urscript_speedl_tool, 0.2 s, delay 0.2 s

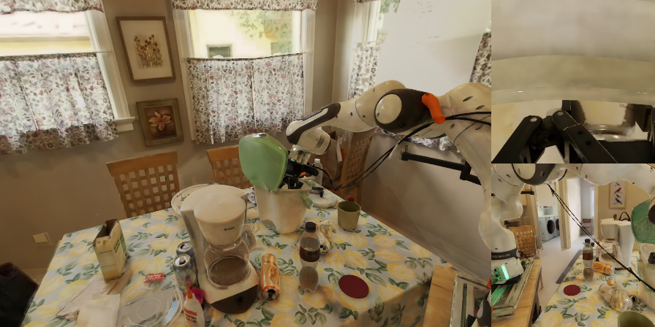R 120 538 926, -46 83 -32, 58 1 -81, 60. Camera 687, -3 37 93, 100 7 0

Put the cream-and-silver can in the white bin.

speedl(in_tool([0.000, 0.000, -0.002, 0.01, 0.01, -0.02]), a=5)
rq_move(36)
